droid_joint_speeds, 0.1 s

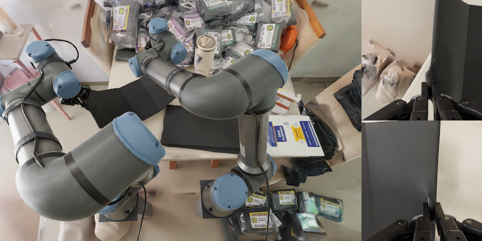R joints -56 -115 -91 -64 90 1, 595 24 129, 0 0 -100, 53 -85 0, 10. L joints -50 -79 -119 -71 90 8, 386 372 209, 1 0 -100, 53 -85 0, 7. Camera -95 -39 964, 46 -2 -89, -3 -100 1

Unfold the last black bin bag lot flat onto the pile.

[-0.18, 0.43, -0.58, 0.13, 0.01, 0.11, 1.00, -0.17, 0.23, -0.23, 0.01, 0.00, 0.12, 1.00]
